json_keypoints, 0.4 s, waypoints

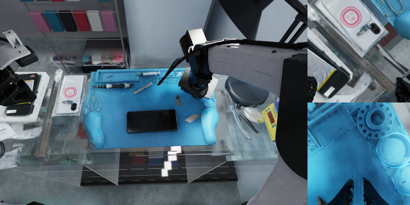R 387 -161 32, 25 -14 -96, -50 -87 0, 13. L 327 325 156, 19 -19 -96, -70 -71 0, 86. Camera 54 -2 561, 48 -3 -87, -3 -100 2
{"right": {"points": [357.4, -144.0, 146.9, 395.4, -146.1, 31.9, 378.9, -175.0, 31.8]}, "left": {"points": [304.3, 347.6, 271.4, 289.5, 287.2, 155.9, 363.9, 362.9, 155.5]}}

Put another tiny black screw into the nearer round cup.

{"right": {"points": [357.7, -146.4, 130.6, 393.6, -149.2, 15.0, 377.7, -177.1, 15.2]}, "left": {"points": [304.4, 347.7, 271.2, 289.6, 287.2, 155.8, 363.9, 362.8, 155.3]}}
